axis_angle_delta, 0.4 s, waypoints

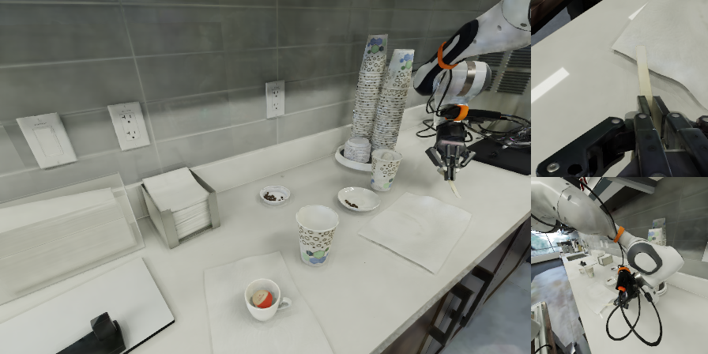R 387 -298 62, -37 59 -72, 80 59 7, 10. Camera 231 544 447, 67 -56 -48, -66 -75 -3

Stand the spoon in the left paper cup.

position: 2.2 16.4 9.2; rotation: -0.28 -0.68 0.68 31.5; gripper: 0.0
